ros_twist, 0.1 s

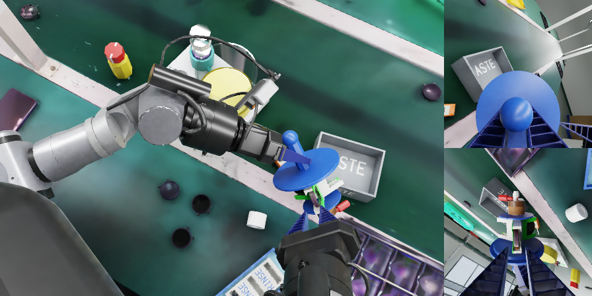R 382 -83 169, 58 31 -76, -80 39 -45, 28. L 448 2 143, 61 -70 -38, -13 -56 82, 22. Camera 188 -68 869, 21 24 -95, 75 -66 0

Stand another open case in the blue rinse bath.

right_twist: {linear: {x: -0.009, y: -0.006, z: -0.008}, angular: {x: -0.02, y: 0.01, z: 0.01}}
right_gripper: {position: 0.028}
left_twist: {linear: {x: 0.000, y: -0.002, z: 0.013}, angular: {x: -0.01, y: -0.02, z: -0.03}}
left_gripper: {position: 0.000}
